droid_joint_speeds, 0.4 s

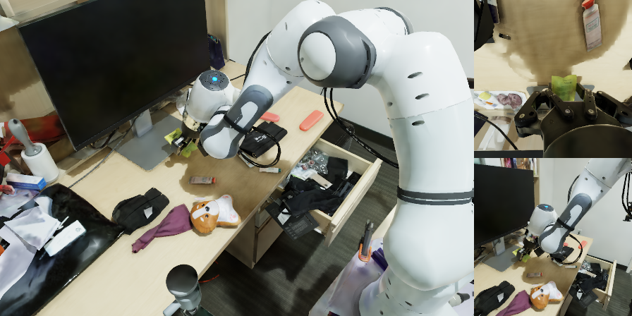R joints -19 42 15 -109 -32 174 17, 718 -18 54, 42 4 -91, -9 100 0, 63. Camera 44 445 830, 48 -50 -72, -72 -69 0

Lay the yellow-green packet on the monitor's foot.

[-0.01, 0.01, 0.01, 0.01, -0.01, -0.01, 0.00, 0.74]
